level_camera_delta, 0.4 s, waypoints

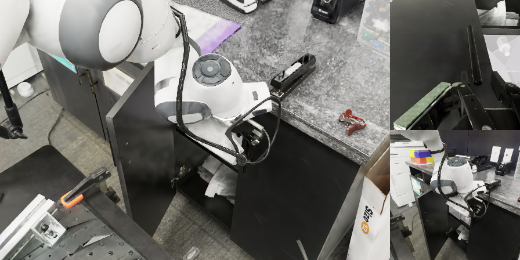R 129 793 713, 29 90 33, -76 0 65, 35. Camera 1052, 0 73 68, 100 0 0

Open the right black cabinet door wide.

R509523510501500501499
